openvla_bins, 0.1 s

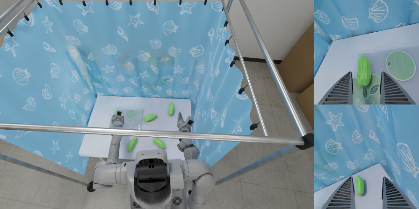R 216 87 1288, 13 -47 88, 90 43 10, 71. L -360 110 1495, -21 -18 96, 96 14 24, 68. Camera 1417, -2 -55 -84

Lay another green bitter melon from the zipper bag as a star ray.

130 130 120 132 128 130 152 125 128 135 124 127 128 144
